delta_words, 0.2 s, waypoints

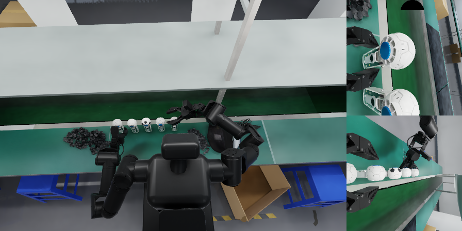R -45 1091 545, -87 49 -4, -4 2 100, 68. L -400 1227 520, -16 63 76, 98 17 7, 53. Camera 1290, 0 89 46, 100 1 0

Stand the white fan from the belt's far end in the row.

R right 0 open 1 L right 1 down 7 near 1 tipaway 0 close 6
